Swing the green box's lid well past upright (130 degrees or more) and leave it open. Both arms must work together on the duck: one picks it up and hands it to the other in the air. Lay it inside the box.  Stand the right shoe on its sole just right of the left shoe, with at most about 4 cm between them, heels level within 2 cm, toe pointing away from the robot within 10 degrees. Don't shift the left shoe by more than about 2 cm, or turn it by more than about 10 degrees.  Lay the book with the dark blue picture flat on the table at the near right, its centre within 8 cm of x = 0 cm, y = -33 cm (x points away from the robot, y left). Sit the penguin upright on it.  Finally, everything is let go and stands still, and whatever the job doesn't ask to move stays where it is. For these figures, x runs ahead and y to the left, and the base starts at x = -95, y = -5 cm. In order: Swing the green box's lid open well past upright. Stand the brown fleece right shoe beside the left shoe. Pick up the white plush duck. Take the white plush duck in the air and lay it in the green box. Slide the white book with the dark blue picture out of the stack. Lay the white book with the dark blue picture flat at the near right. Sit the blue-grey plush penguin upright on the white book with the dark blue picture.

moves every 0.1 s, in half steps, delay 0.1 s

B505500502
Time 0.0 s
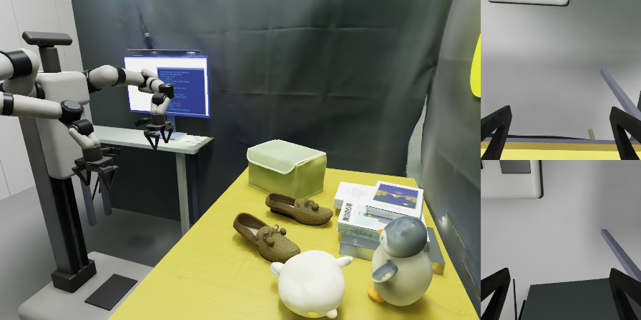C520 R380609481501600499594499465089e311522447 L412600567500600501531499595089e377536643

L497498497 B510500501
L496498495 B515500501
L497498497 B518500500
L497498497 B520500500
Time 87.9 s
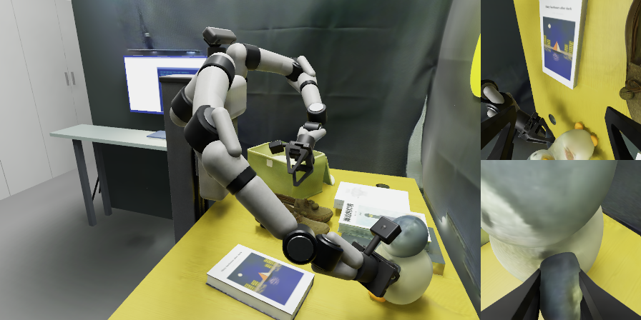C520 R582616386578548539545501411030e483537400 L538590454464567435533575558080e554518561

R480434486
R488432479495506493490
R496454484498504494490
R500476489
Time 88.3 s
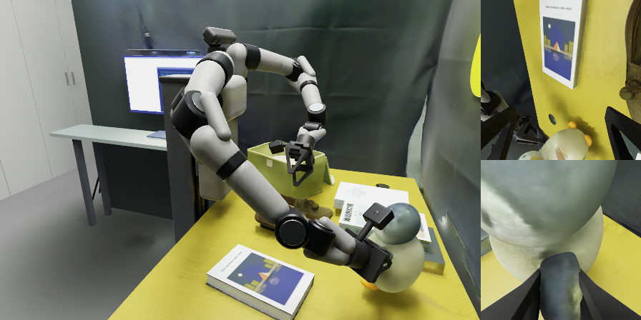C520 R578608386578548540545501411030e478531399 L538590454464567435533575558080e554518561

R503486490
R504486492
R502486493
R502488493
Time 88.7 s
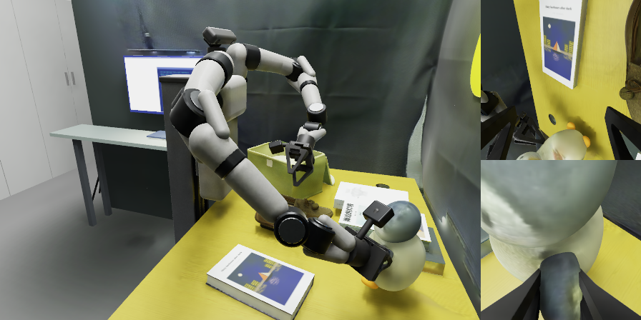C520 R578607386578548539545501410030e477530399 L538590454464567435533575558080e554518561

R502490493
R501494497
R502496499
R502496499
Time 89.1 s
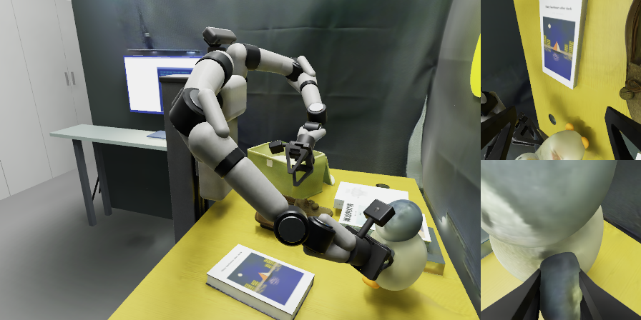C520 R578606386579548539544500410030e476529399 L538590454464567435533575558080e554518561

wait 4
R480498503
R460498506
R422498509
R400496510
R376496510
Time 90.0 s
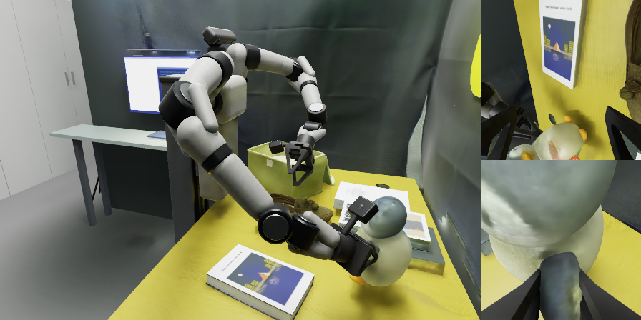C520 R568606388578547540546501411030e470525400 L538590454464567435533575558080e554518561

R367494507
R365498510
R368500511
R376504515
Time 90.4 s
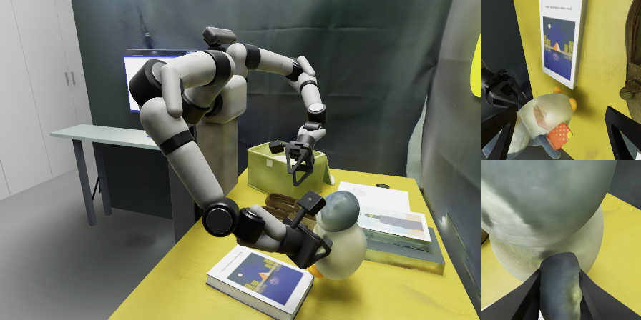C520 R543603391579547539545500410030e457516402 L538590454464567435533575558080e554518561

R384506514
R385504518
R380504520
R386512520
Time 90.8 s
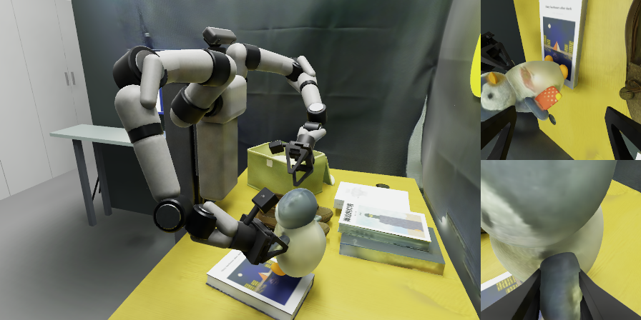C520 R520603393580546538544499410030e449511406 L538590454464567435533575558080e554518561

R398518517
R434528513
R461534510
R486530507
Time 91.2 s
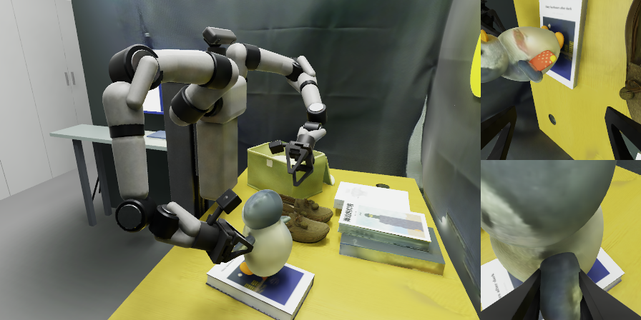C520 R503606396579547538544499410030e447510407 L538590454464567435533575558080e554518561

R497522510
R498514507
R498510505
R498508505
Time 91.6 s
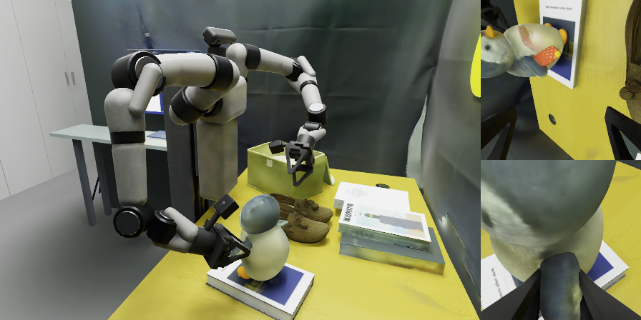C520 R503609396579547538544500410030e449512406 L538590454464567435533575558080e554518561

R498508505
R498508505
R498510505
R498508505
R498506505
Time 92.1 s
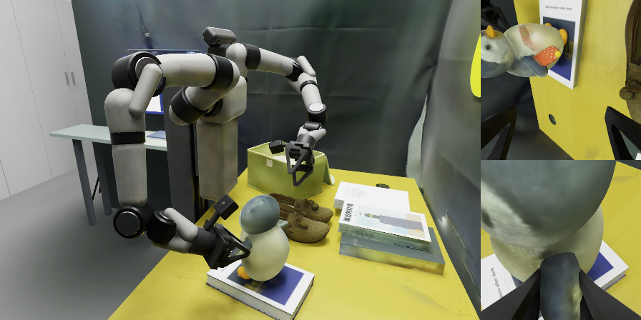C520 R503609396580547538544499410030e449512406 L538590454464567435533575558080e554518561

R498506505
R499506504
R499506504
R498506505
R498506505
R499504504
R499504504
R498504505
R499504503
R499504503
R499506504501500502531
R499504504501500502531
R499504503501500502527
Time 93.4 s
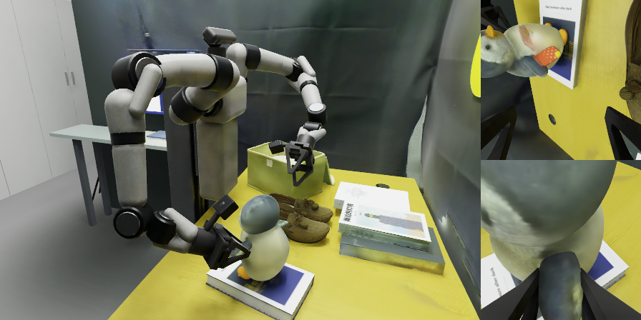C520 R503610396579547538544499410042e449513406 L538590454464567435533575558080e554518561

R499498498500500500508
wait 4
R498498501
R487492494
R476484487
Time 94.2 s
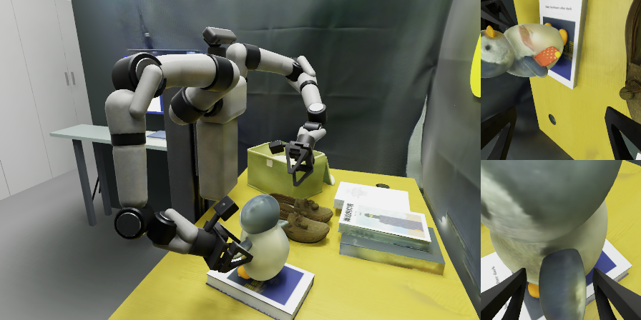C520 R502610397579548539544500410059e449513406 L538590454464567435533575558080e554518561

R450468473
R426456461
R431462461
R444474473
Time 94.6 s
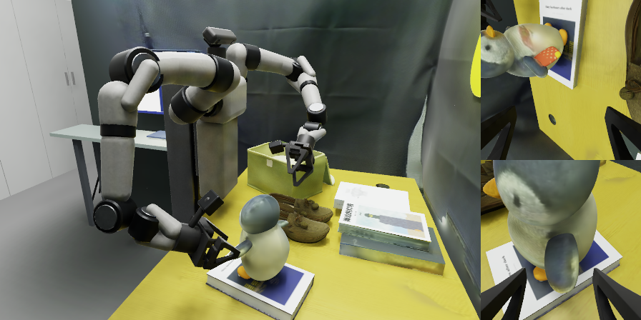C520 R493603392579547539545500411059e447510407 L538590454464567435533575558080e554518561

R471486489
R488494496
R495498498
hold
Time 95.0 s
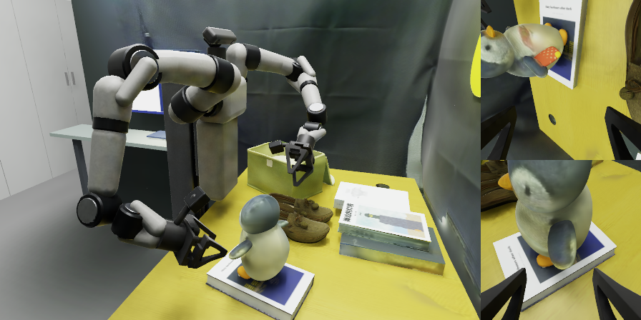C520 R488601390579547539545500410059e447509408 L538590454464567435533575558080e555518561

hold
hold
hold
hold
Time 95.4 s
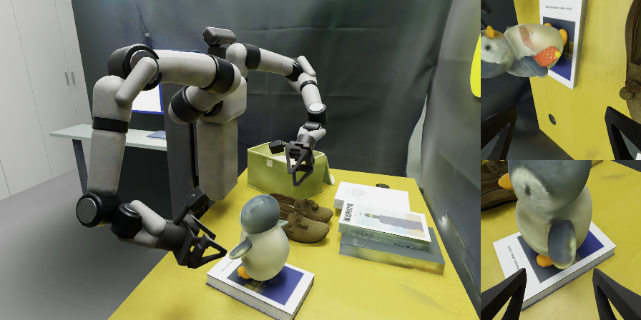C520 R488601390579547539544500410059e447509408 L538590454464567435533575558080e555518561

hold
hold
hold
hold
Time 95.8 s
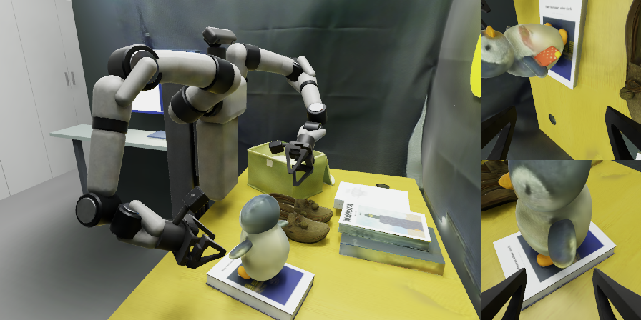C520 R488601390579547539544500410059e447509408 L538590454464567435533575558080e555518561

hold
hold
hold
hold
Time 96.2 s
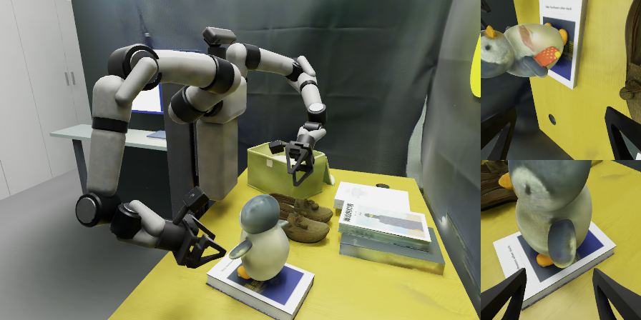C520 R488601390579547539544500410059e447509408 L538590454464567435533575558080e555518561

hold
hold
hold
hold
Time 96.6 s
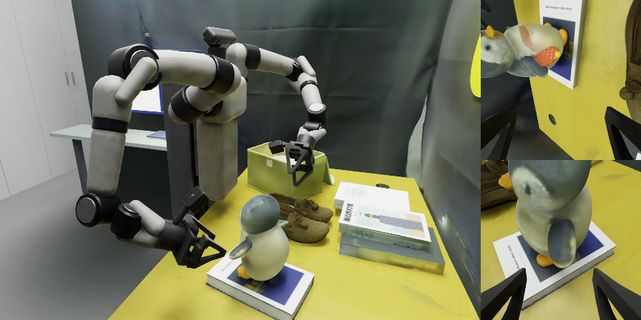C520 R488601390579547539544500410059e447509408 L538590454464567435533575558080e555518561

done
